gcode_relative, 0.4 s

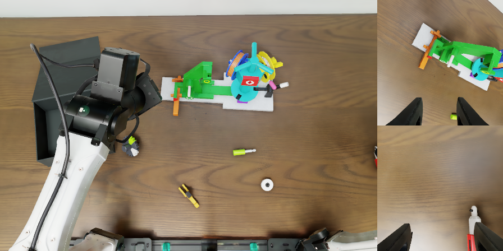R 251 -471 96, 66 27 -70, 11 -96 -27, 52. L 345 141 275, 56 -21 -80, 33 -83 45, 28. Camera 42 40 915, 33 2 -94, 0 -100 -2

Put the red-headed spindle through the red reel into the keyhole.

T1 G91 G1 X-40.1 Y-17.9 Z-10.5 A-5.3 B-1.3 C-1.8 S52.5
T2 G91 G1 X-22.6 Y34.9 Z-4.0 A5.6 B-1.2 C-5.5 S28.4
